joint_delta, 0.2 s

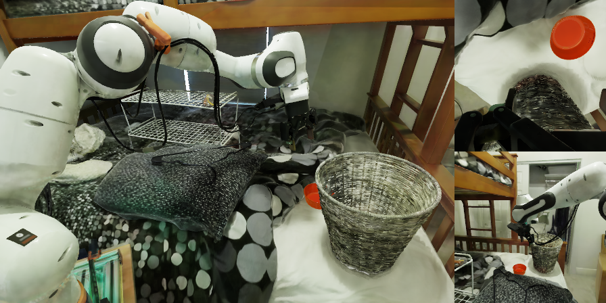R joints 44 35 -35 -80 9 118 90, 719 185 264, 16 -15 -98, 97 20 13, 88. Camera 233 -357 629, 32 81 -48, 92 -39 -5

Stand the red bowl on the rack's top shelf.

R486559520511512566494500
